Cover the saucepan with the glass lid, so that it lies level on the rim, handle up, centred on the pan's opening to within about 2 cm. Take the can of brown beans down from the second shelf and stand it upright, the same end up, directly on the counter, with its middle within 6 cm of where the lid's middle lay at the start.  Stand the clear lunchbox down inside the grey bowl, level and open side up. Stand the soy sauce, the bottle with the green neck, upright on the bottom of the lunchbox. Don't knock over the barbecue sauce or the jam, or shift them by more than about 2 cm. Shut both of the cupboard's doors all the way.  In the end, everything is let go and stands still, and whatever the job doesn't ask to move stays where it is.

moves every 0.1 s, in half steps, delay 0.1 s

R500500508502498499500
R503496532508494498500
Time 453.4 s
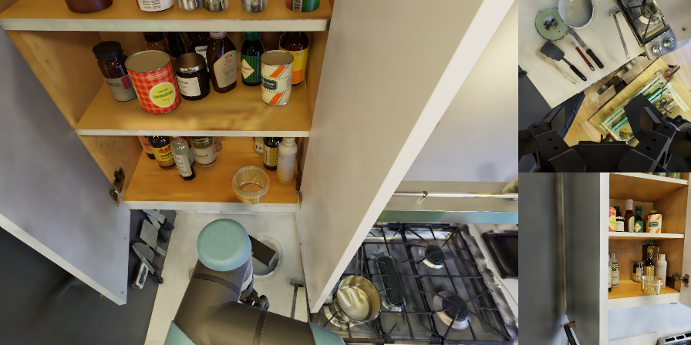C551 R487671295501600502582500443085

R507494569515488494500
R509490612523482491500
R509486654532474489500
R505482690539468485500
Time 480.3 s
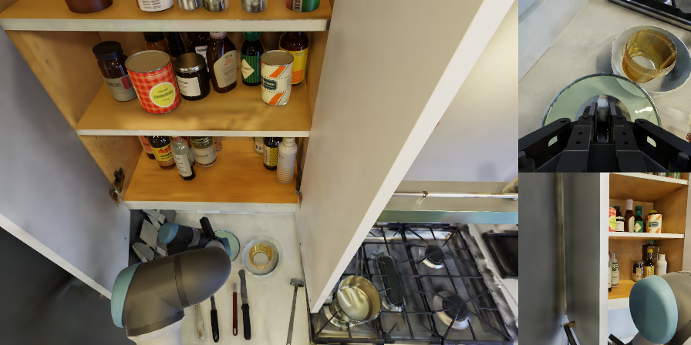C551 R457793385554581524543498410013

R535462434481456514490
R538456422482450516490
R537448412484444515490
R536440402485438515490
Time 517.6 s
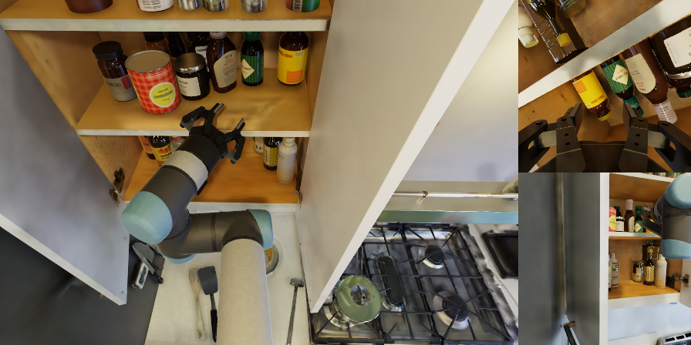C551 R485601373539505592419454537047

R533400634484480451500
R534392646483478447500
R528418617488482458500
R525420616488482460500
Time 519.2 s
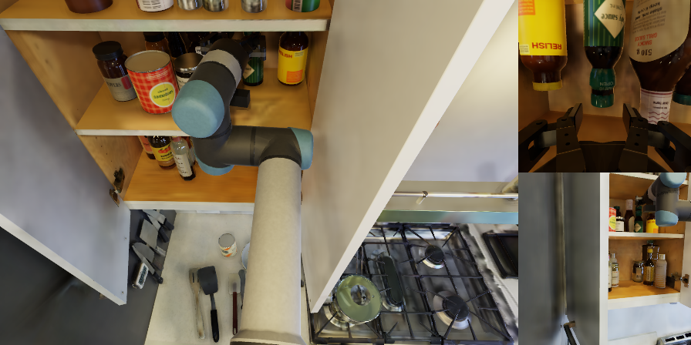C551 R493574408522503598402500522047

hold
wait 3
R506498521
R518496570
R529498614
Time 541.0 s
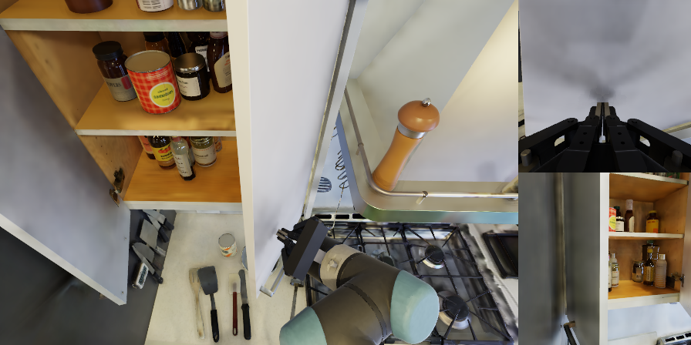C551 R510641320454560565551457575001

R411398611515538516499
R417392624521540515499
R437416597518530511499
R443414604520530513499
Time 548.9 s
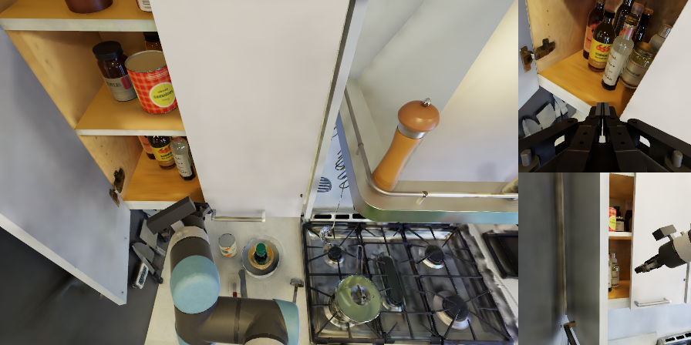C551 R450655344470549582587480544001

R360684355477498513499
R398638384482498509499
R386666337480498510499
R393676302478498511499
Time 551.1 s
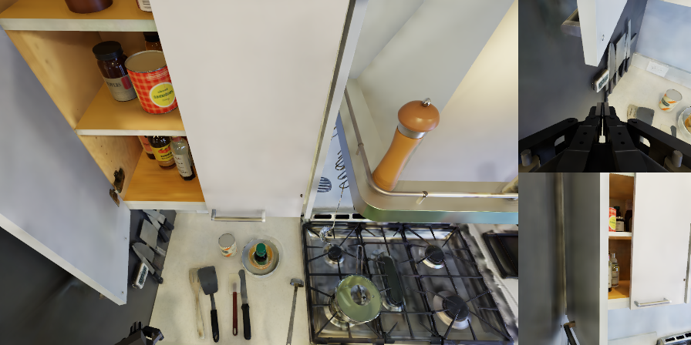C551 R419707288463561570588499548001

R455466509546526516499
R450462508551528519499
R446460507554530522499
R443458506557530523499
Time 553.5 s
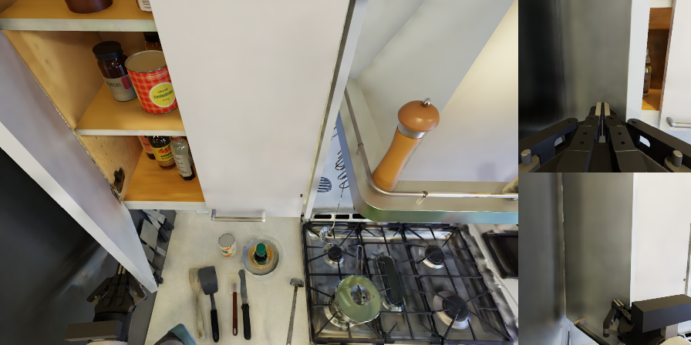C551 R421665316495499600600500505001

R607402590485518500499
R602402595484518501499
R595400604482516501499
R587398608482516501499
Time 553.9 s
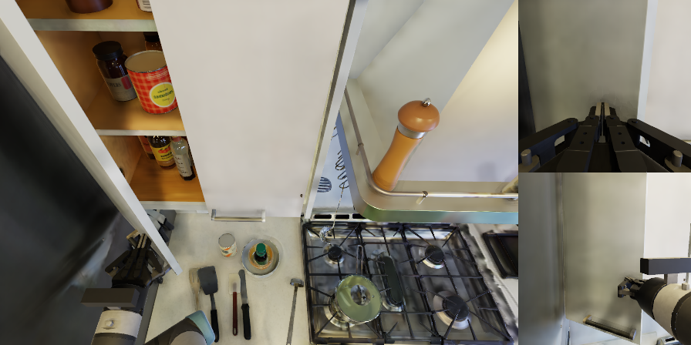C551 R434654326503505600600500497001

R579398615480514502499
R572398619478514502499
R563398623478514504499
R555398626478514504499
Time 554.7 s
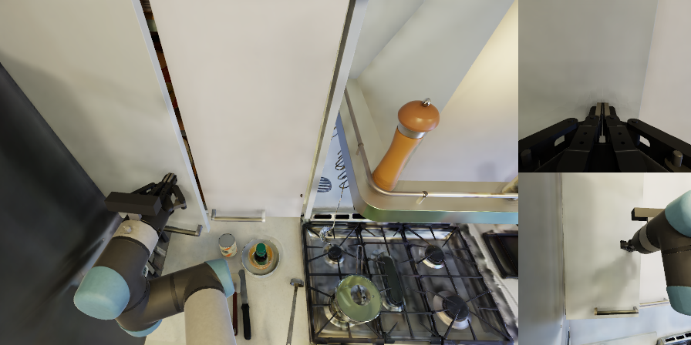C551 R448632354514523596599500486001

R511458551490504503499
R508474533494504502499
R504484520
R503492510
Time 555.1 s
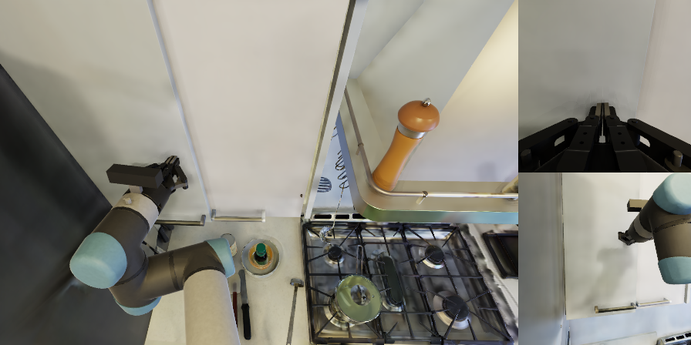C551 R450627361516527595599500484001

R502496506
R501496504
R501498504
hold
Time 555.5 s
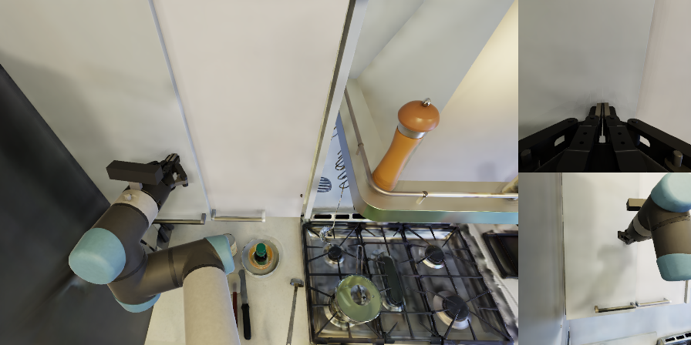C551 R450626362516528595599500483001

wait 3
R501500502
hold
hold
R499500502
hold
R499500502
R499500504
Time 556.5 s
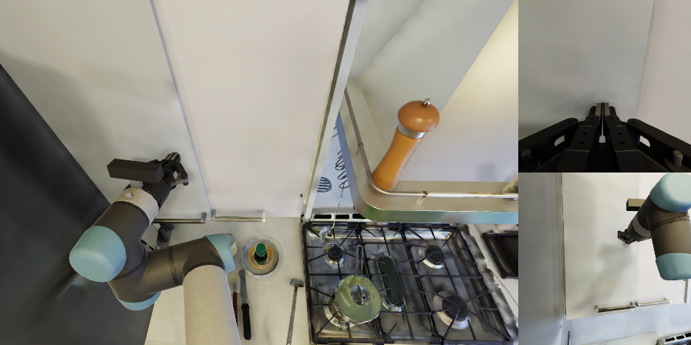C551 R450626363517528595598500483001

hold
hold
R499500504
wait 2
R501500502
R501500502
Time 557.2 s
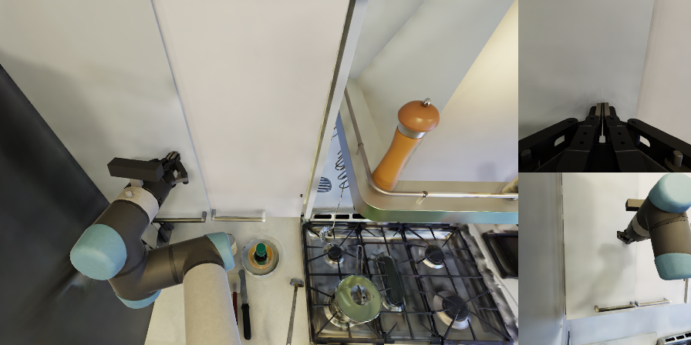C551 R450626363517528595599500483001

R501500502
R501500504
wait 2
R500500500
hold
R499500498
R501500496
R500500494
R500500492
R500500492
R501490481
R499482469
R500462442500500500540
R499444419500500500540
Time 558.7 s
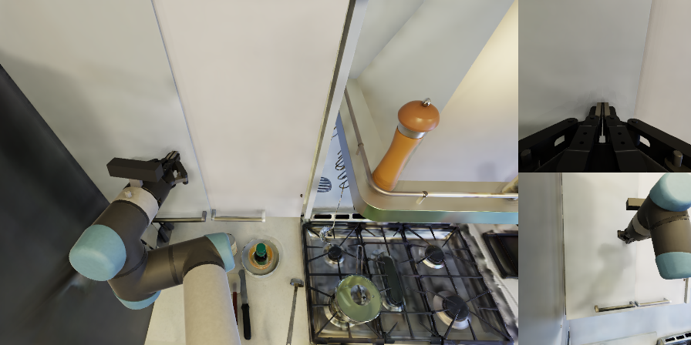C551 R450625362517528595599500483001

R499426394500500500540
R499414375500500500540
R499414373500500500540
R499416375500500500540
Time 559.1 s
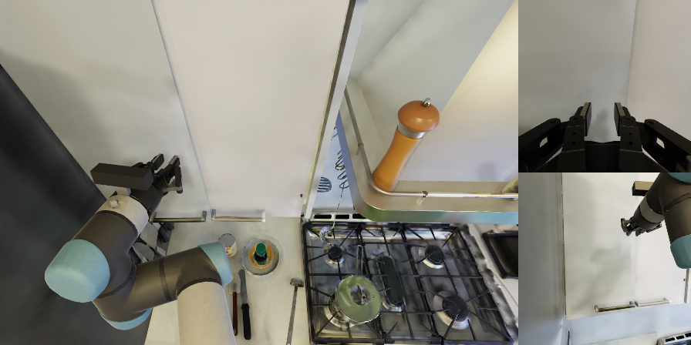C551 R450617351516527595599500483034

R499432396500500500540
R500446415500500500540
R500466442500500500532
R502480462500500500519
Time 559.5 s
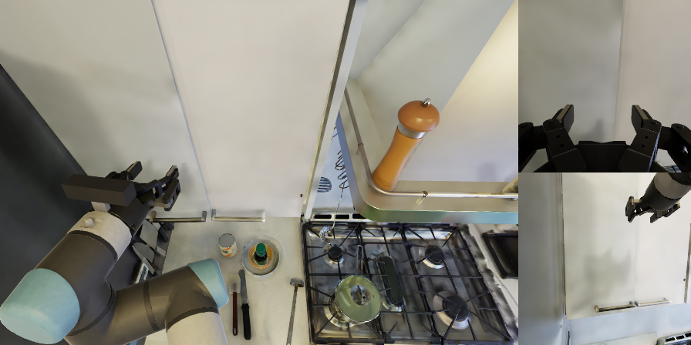C551 R450608339516527595599500483072

R502490479500500500506
R501494487
R502498491
R500500494
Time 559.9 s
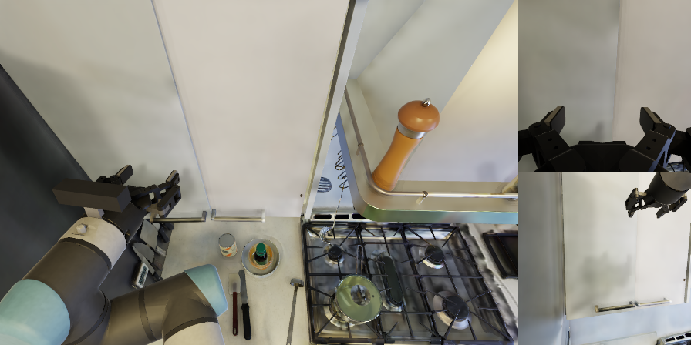C551 R450606336516527595599500483085

R500500494
R501502496
hold
hold
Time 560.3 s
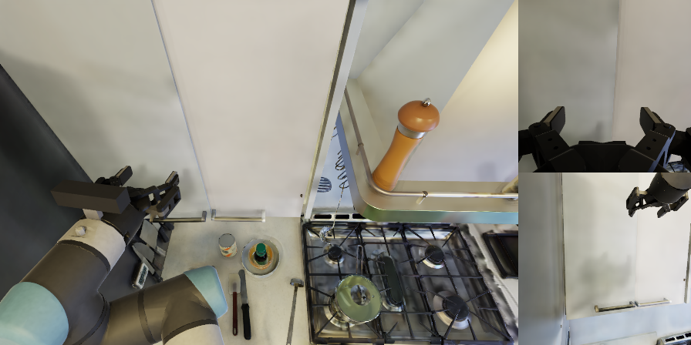C551 R450606335516527595599500483085

hold
hold
hold
hold
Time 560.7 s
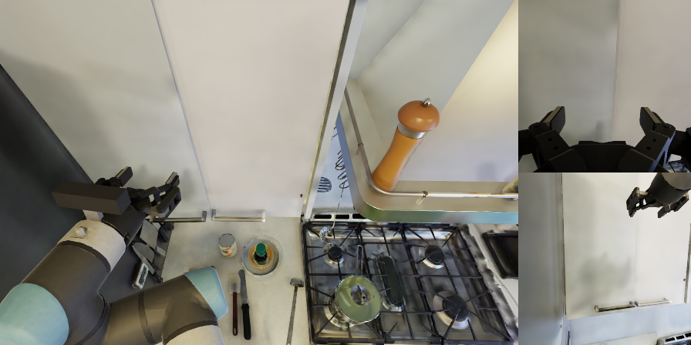C551 R450606335516527595599500483085

hold
hold
hold
hold
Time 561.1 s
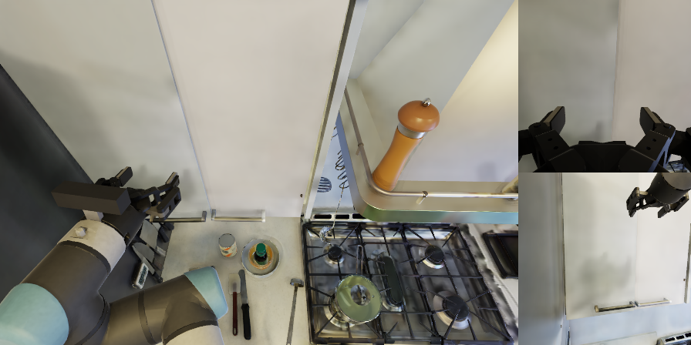C551 R450606335516527595599500483085

hold
hold
hold
hold
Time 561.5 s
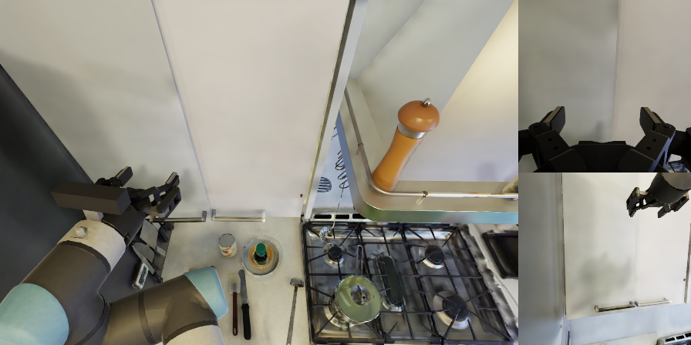C551 R450606335516527595599500483085

done
